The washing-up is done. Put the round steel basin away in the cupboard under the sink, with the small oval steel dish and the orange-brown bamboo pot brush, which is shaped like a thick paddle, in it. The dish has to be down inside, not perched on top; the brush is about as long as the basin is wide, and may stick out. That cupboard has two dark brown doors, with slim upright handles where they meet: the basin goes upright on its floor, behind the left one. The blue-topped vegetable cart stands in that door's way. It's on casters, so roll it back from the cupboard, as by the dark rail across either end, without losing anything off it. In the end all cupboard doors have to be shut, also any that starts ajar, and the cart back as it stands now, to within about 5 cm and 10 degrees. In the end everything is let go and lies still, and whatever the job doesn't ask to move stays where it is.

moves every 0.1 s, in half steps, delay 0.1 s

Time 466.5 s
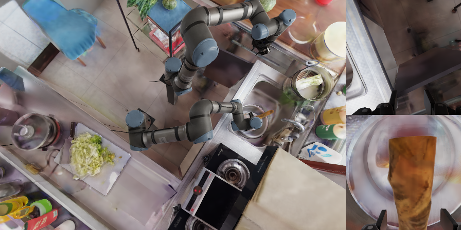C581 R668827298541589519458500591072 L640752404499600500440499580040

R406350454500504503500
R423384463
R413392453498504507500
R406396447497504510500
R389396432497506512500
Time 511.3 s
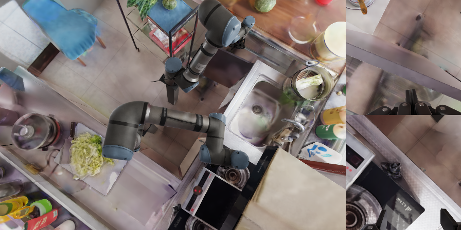C581 R569746235500600500480500598073 L625813448500600500400500506004

L510532523
L507538515
L503544510
L503546508
L500548500
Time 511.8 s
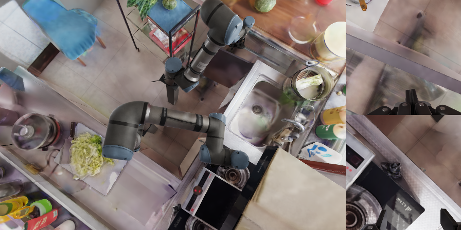C581 R569746235500600500480500598073 L627818451500600499400500506004

L497546492500496500496
L493546485497496500514
L490544480497494500500
L488536471496492501500
L485528464493490501500
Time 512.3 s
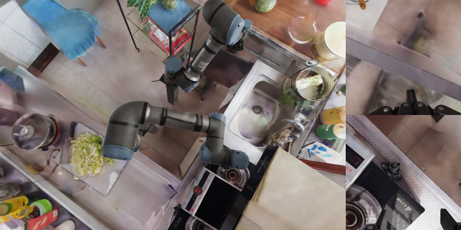C581 R569746235500600500480500598073 L626824450500600499400500505005

L483522458491488502494
L480516455490488500486
L479514453490488500486
L480510455490488500486
L483506455489486499495
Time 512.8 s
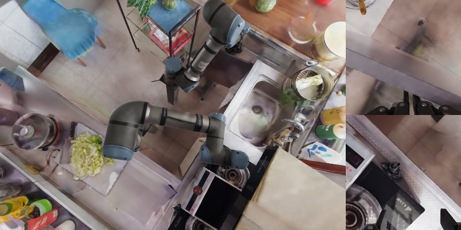C581 R569746235500600500480500598073 L623827444500600494400500499003

L483506452489486499500
L483504452489486499500
L482502451489484499500
L482502451489484499496
L482502451489484499514
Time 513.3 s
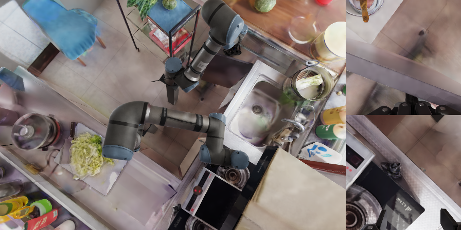C581 R569746235500600500480500598073 L621828437501599489400500491004

L484502457489486499500
L486502455488486497500
L489502456486486498500
L489502453485484497494
L490500452485484497486
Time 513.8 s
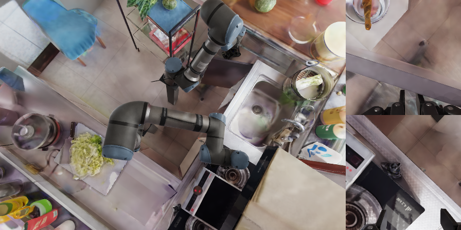C581 R569746235500600500480500598073 L619829431503599483401500485018

L491502449483484498486
L492500453486484498486
L493502455485484497494
L493502452485484497500
L495502451484484495500
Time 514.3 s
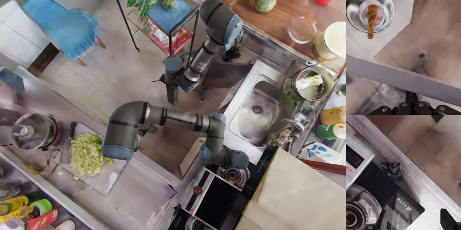C581 R569746235500600500480500598073 L618829423506597475403500476004

L496502450484484495500
L498502448484482495496
L499502460486486495514
L501502459486486495500
L501502459485486494500
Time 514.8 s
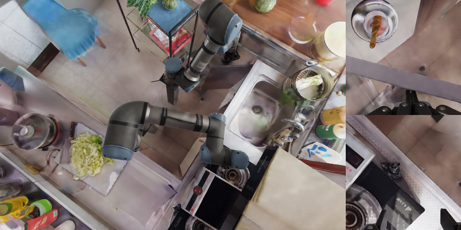C581 R569746235500600500480500598073 L617829416511594468405500468001

L503502455482484493500
L503502452482484493494
L503504452482484493486
L505504451482484493486
L506506449481484492486
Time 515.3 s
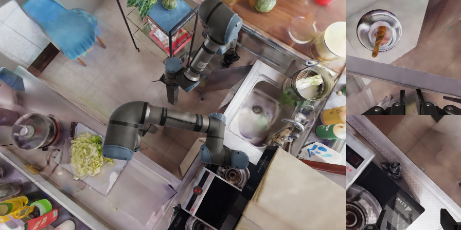C581 R569746235500600500480500598073 L618829411516591462408500461013

L509506450481482492495
L508506448481482492500
L509504450481482492500
L511504449483482491500
L512504450483482491496
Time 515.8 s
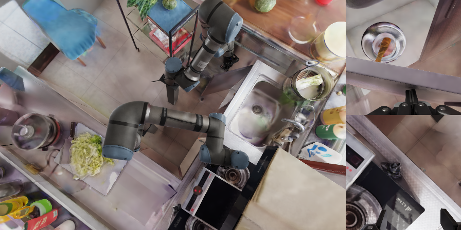C581 R569746235500600500480500598073 L620830403524586455412500453004

L515504451483484491514
L515506451484484492500
L515506451484484492500
L513504457487486493500
L514504459487486493494
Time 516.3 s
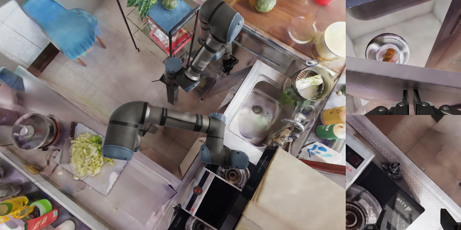C581 R569746235500600500480500598073 L622830396532581451416500446014

L517504459488486491486
L518504458488484491486
L520504457488484491486
L520504457489484493494
L518504458489486493500
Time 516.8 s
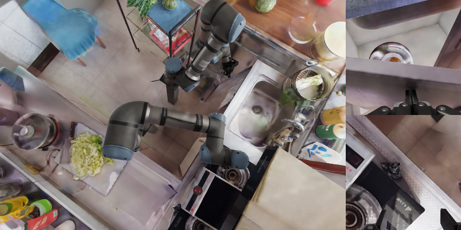C581 R569746235500600500480500598073 L625831390540576449421500439004

L514504466491488495500
L514504469492490496500
L514504472494490495496
L513504475495492496514
L513502475495492496500
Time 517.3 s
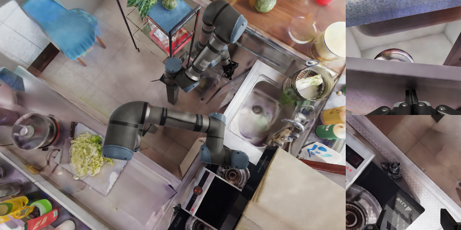C581 R569746235500600500480500598073 L627831386545573449424500434004

L513502477495492496500
L511502479495492496500
L510502480496492498494
L509502483496494498486
L509502483498494497486
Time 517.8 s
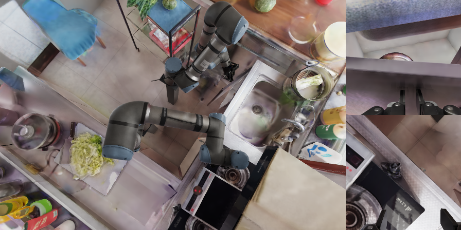C581 R569746235500600500480500598073 L629832383548571449428500431018

L508502484498496497486
L507502487498496497494
L506502488
L506502488497496500500
L504502489
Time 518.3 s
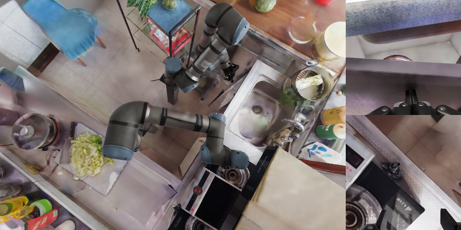C581 R569746235500600500480500598073 L630832381550570450429500430004

L504502489
L504502489497496500496
L504502489499496498514
L504502492
L504502492
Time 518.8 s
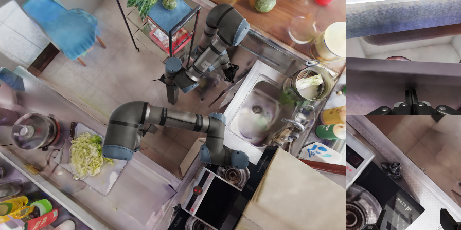C581 R569746235500600500480500598073 L631832380552570450430500428002

L503502490499498498500
L503502490497498500494
L503502490496498498486
L503502490497498500486
L502502493497498500486
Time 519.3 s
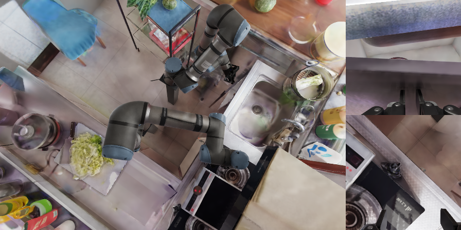C581 R569746235500600500480500598073 L632832379553569450431500427013

L501500494499498498494
L502500496
hold
hold
hold
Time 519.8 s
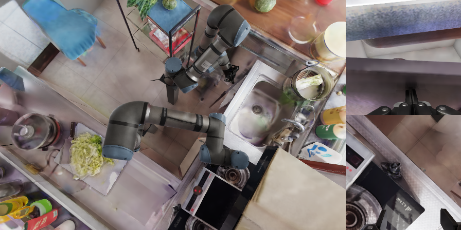C581 R569746235500600500480500598073 L632832379554568450432500427004

hold
L507502489497496500496
L514504482497492500514
L523504474496488498500
L530504470496486495500
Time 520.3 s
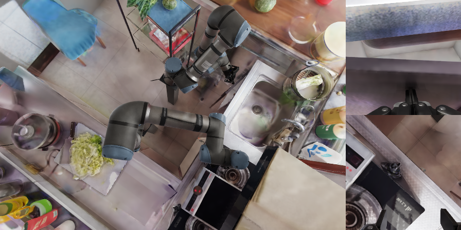C581 R569746235500600500480500598073 L633832377555567451433499425001

L534504469496484495500
L534504466495484494494
L533504467495484494486
L528504474496486495486
L522502480498490497486
